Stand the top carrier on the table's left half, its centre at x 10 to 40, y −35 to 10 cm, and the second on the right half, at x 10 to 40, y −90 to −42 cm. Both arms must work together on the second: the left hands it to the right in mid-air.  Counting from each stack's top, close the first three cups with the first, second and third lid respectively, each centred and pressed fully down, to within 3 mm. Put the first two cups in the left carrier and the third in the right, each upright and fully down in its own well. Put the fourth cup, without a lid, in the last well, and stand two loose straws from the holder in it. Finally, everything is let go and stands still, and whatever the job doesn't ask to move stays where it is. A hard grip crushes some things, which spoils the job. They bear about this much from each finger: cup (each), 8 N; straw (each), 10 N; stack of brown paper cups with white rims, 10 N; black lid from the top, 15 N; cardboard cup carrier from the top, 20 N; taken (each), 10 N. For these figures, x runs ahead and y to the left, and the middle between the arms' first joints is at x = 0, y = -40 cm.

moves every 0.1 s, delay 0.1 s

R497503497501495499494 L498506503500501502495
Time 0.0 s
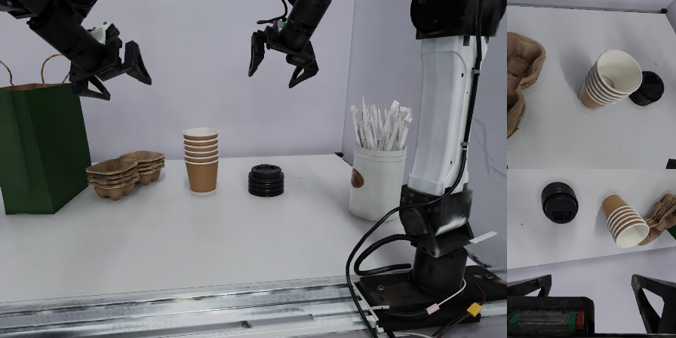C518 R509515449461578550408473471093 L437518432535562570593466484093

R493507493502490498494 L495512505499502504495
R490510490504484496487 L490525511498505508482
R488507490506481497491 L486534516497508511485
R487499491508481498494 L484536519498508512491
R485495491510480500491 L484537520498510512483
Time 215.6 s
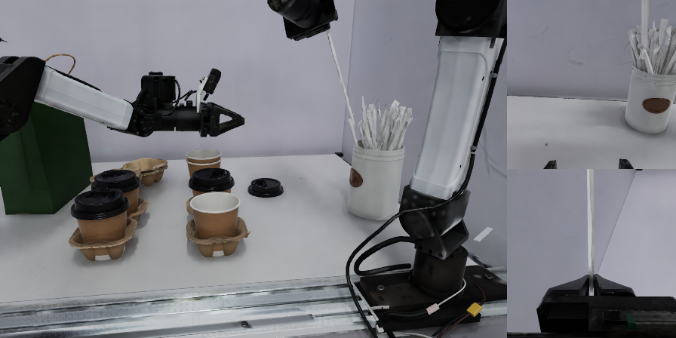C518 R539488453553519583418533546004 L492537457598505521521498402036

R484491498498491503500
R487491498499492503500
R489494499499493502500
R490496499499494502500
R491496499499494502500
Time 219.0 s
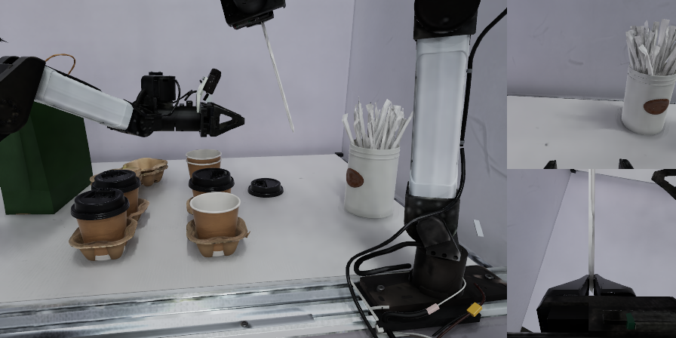C518 R504486433519529594405531509004 L492537457598505521521498402036

R464514472493488500500
R469513477494490499500
R470515477493490499500
R470515477493490499500
R464514472493488499500
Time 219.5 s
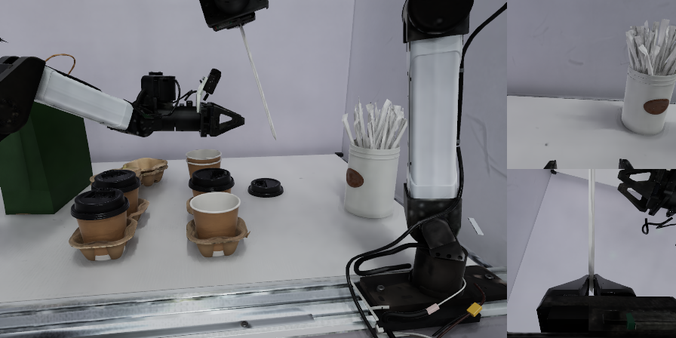C518 R493488425506533594405530496004 L492537457598505521521498402036

R469514476494490499500
R469515476494490499500
R469515476493490499500
R463514471493488499500
R469513476494490499500
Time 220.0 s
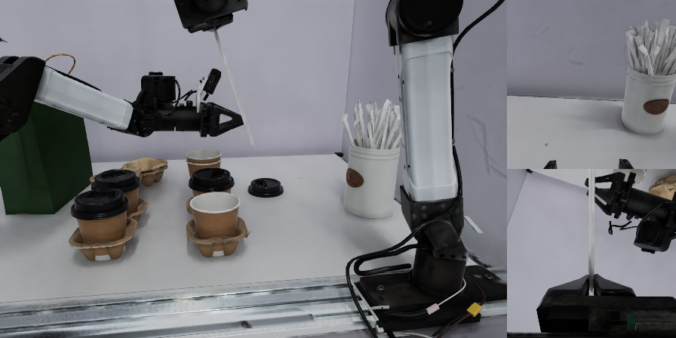C518 R481490415493537593406529481004 L492537457598505521521498402036

R470516475494490498500
R471517477494490498500
R469517476494489499500
R472516478494490499500
R478519484495493499500
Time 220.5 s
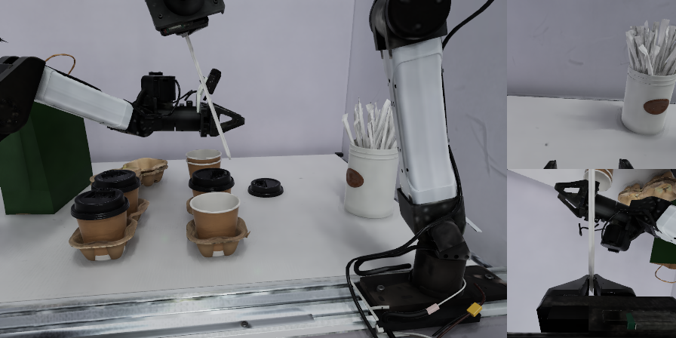C518 R471493407481541589409527468004 L492537457598505521521498402036

R483521489496495498500
R486523492497496498500
R488525493497497497500
R490523493498497498500
R492517493498497499500
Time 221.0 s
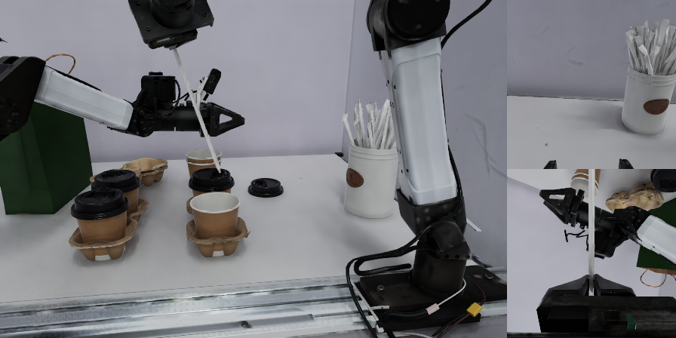C518 R467499404478544587411527464004 L492537457598505521521498402036

R493517493498497499500
R495512493498497500500
R496510494498497501500
R498506494498498501500
R499502495
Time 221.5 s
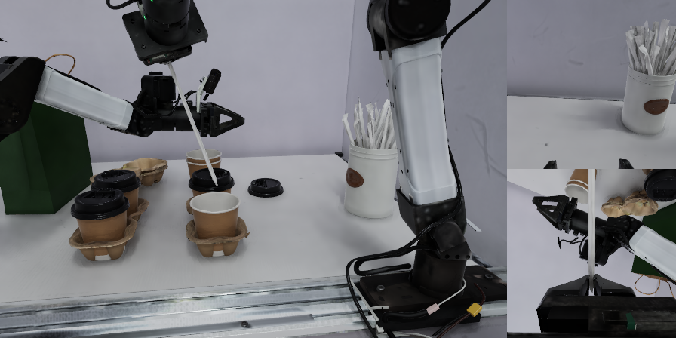C518 R465504403477544587412528462004 L492537457598505521521498402036

R500499495
R501499496
R501499495
R501499495
R501499496
R501499498
R501500499
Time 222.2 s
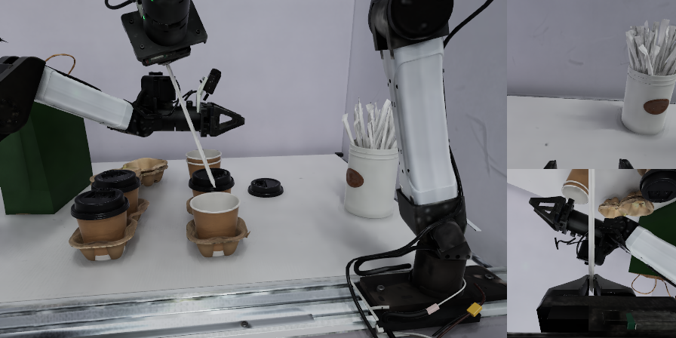C518 R464504402475545586412526461004 L492537457598505521521498402036

hold
R501502500
hold
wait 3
R500507500
R500513501
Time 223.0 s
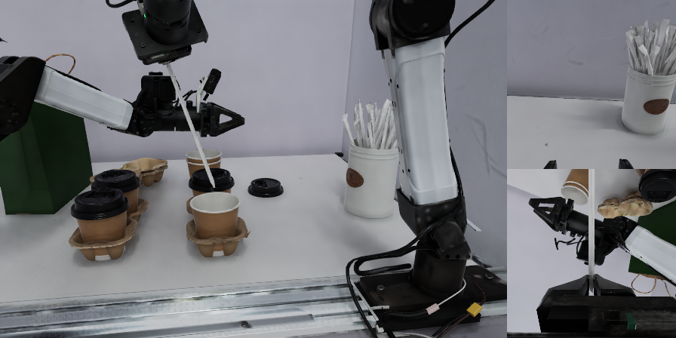C518 R464504402475545585412526461004 L492537457598505521521498402036

R494526503498500495500
R487533505497500494500
R485527505497500495500
R481538508496500491500
R479546509495500488500
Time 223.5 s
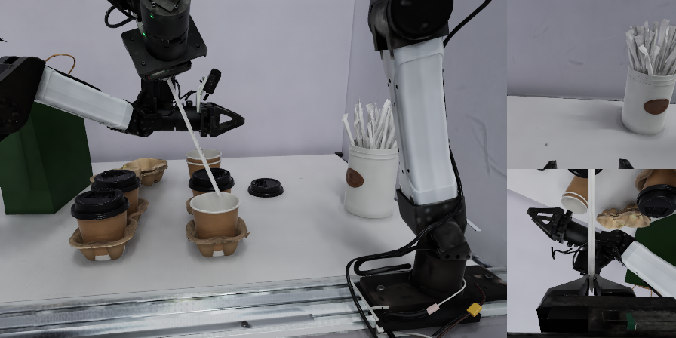C518 R464511401477549584414530459004 L492537457598505521521498402036

R481542510495501489500
R482539511495501489500
R484533509495500490500
R486530509496500491500
R489525508497500492500
